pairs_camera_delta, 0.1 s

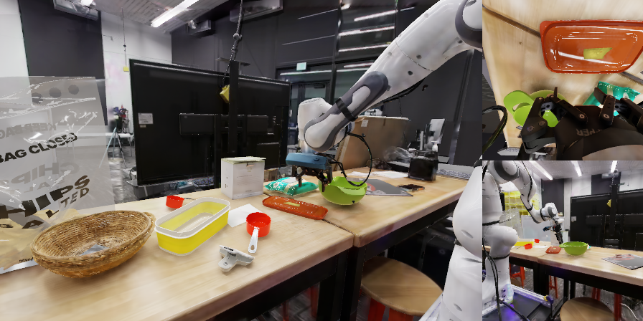R 277 111 874, 14 90 41, -81 -13 57, 88. Camera 323, 3 -98 -18

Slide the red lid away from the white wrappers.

position x=+1 y=+16 z=+7 rotation rx=-0.2 ry=+0.1 rz=-0.1 grip=+1
